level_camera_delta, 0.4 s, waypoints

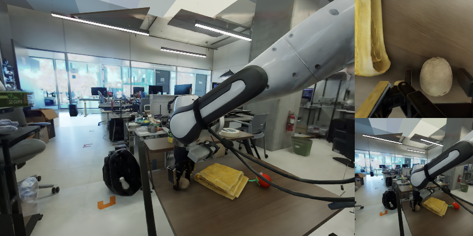R 30 356 504, -1 100 -1, -66 -1 -75, 66. Camera 367, 1 18 98, 100 -3 0

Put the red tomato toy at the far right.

R502441497500501498499
